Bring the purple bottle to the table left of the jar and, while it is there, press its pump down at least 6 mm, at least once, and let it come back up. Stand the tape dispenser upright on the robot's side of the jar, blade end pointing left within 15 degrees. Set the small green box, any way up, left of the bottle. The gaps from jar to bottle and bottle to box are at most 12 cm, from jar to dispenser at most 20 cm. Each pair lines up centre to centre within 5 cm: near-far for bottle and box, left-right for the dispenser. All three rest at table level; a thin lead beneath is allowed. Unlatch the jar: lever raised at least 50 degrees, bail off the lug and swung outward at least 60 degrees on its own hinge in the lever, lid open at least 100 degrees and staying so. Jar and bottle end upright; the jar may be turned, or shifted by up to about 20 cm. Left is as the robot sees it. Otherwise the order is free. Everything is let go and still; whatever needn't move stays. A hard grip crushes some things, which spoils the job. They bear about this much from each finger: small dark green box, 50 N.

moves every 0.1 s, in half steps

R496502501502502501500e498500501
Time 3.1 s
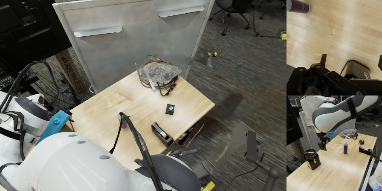C557 R417669314519597514444523420085e504579241

R488512508505506503500e494500502
R475524514511514507500e489500505
R458538521519522513500e480500508
R447552526524528518500e474500510
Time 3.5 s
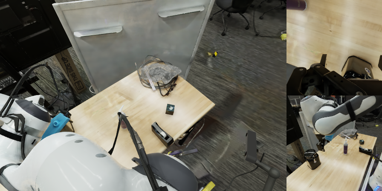C557 R413672315516597517438523425085e502579242

R438560529528534523500e468500512
R430566525527536527500e465500515
R427568520524538532500e463500517
R426568510521538535500e464502519
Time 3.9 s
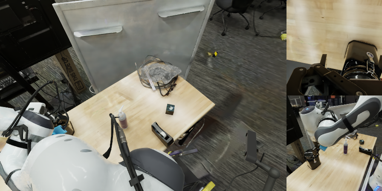C557 R402681318506596527423521440085e497579244

R427566501518536538500e466502519
R431562492512534538500e468502520
R437554484507530538500e472502517
R446544481504526532500e476502516
